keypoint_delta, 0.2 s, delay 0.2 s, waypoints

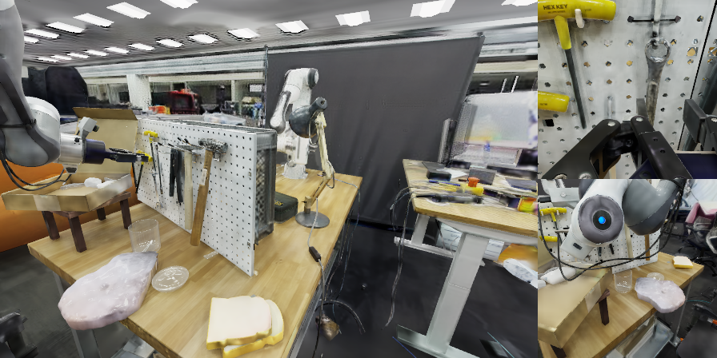R -440 179 773, 71 24 66, 68 0 -73, 38. Camera 464, 1 30 95, 100 -3 0

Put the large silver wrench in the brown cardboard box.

R528515533503506495497506501
